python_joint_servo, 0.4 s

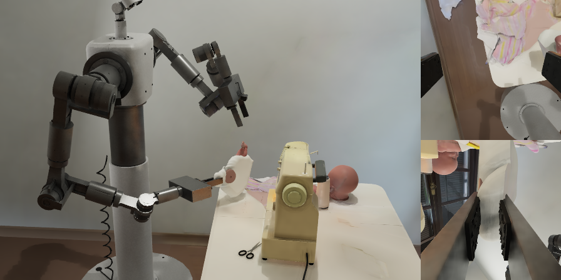R joints 76 -97 -93 -85 104 41 55, 371 -76 110, 75 66 -1, -66 74 -12, 13. L joints -136 -101 154 -120 -27 139 -70, 452 158 290, 35 3 -93, -20 -97 -10, 94. Camera 515 -1776 900, -10 93 -34, 99 10 0
right.servo_j([1.323, -1.687, -1.632, -1.487, 1.812, 0.711, 0.960])
right.gripper.move(0.013)
left.servo_j([-2.374, -1.757, 2.680, -2.100, -0.470, 2.434, -1.227])
left.gripper.move(0.094)

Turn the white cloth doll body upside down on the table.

right.servo_j([1.340, -1.700, -1.618, -1.466, 1.822, 0.710, 0.635])
right.gripper.move(0.000)
